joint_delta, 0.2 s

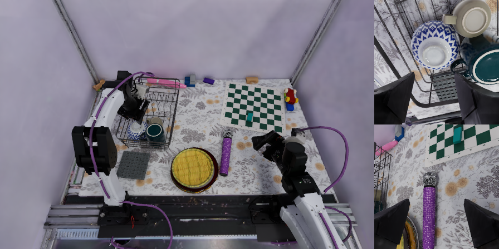R joints 6 26 20 -15 2 40, 247 -260 158, 94 7 -34, -16 -79 -59, 86. L joints -3 104 93 -60 5 21, 384 287 145, 32 -10 -94, -40 -91 -4, 62. Camera -185 50 917, 57 0 -82, -1 -100 0

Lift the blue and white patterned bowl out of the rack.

L504502481534522512501
